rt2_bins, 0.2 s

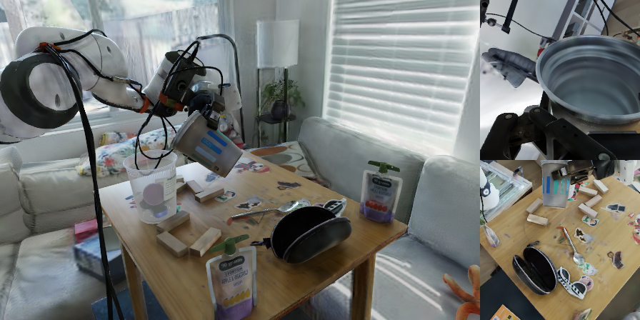R 491 25 188, -65 -73 -21, -27 48 -83, 83. Camera 128 -458 398, 64 66 -38, 71 -70 -3

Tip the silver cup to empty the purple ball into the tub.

0 126 112 117 163 146 129 14
